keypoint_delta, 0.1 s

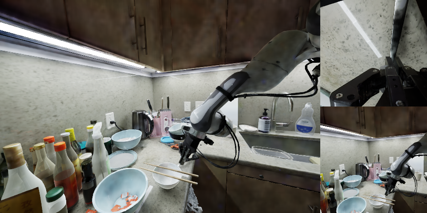R 100 390 538, -43 90 2, 51 26 -82, 8. Camera 571, -1 15 99, 100 5 0

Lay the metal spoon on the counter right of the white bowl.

R499505517499498499492496511
